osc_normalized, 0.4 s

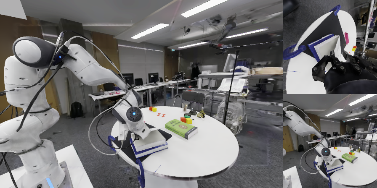R 497 -151 160, 46 52 -72, 49 54 69, 40. Camera 72 -663 587, 67 71 -21, 72 -69 -5

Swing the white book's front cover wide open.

[0.191, 0.289, 0.269, -0.324, 0.271, 0.092, 0.08]
